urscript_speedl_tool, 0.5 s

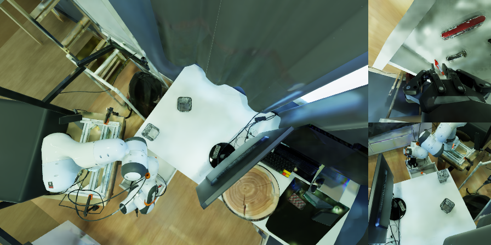R -230 1330 -327, 42 90 11, -26 1 97, 31. Camera 1143, 0 99 16, 100 0 0

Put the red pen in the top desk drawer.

speedl(in_tool([-0.011, 0.001, 0.047, 0.01, 0.00, 0.00]), a=5)
rq_move(167)
